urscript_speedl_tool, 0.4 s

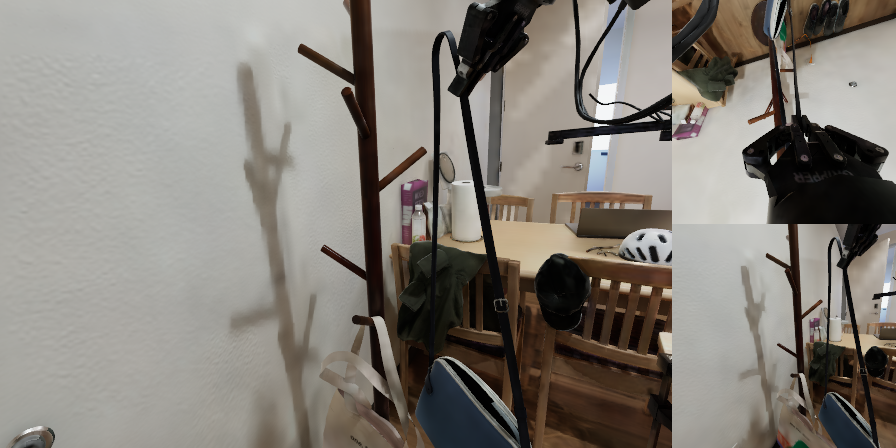R 184 -68 466, -44 80 41, -75 -8 -66, 14. Camera 467, -2 24 97, 100 8 0

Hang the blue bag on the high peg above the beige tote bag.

speedl(in_tool([-0.016, 0.107, 0.035, -0.36, -0.01, -0.30]), a=5)
rq_move(255)
